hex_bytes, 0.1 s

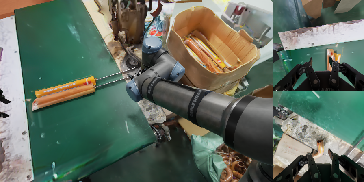R 61 704 433, 0 100 0, -82 0 57, 58. L -551 585 249, 8 100 2, -32 0 95, 66. Camera 1080, 0 86 50, 100 0 0

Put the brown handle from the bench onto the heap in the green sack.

80080183A8008008005688008008008008008003DA
